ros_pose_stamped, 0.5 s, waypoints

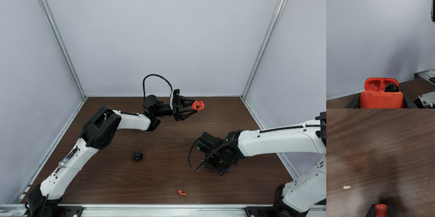R 195 -220 21, 34 -6 -94, -24 -97 -3, 15. L 359 -135 224, -17 -94 28, -97 12 -19, 50. Camera -173 -3 655, 77 1 -64, 0 -100 -1
right_pose: {position: {x: 0.1948, y: -0.2200, z: 0.0205}, orientation: {x: 0.977, y: -0.122, z: 0.174, w: 0.009}}
right_gripper: {position: 0.0153}
left_pose: {position: {x: 0.3591, y: -0.1354, z: 0.2235}, orientation: {x: 0.336, y: -0.495, z: 0.570, w: 0.563}}
left_gripper: {position: 0.0496}

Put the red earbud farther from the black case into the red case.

right_pose: {position: {x: 0.2047, y: -0.1400, z: 0.0691}, orientation: {x: 0.941, y: -0.298, z: 0.155, w: 0.036}}
right_gripper: {position: 0.0096}
left_pose: {position: {x: 0.3591, y: -0.1354, z: 0.2235}, orientation: {x: 0.336, y: -0.495, z: 0.571, w: 0.562}}
left_gripper: {position: 0.0381}
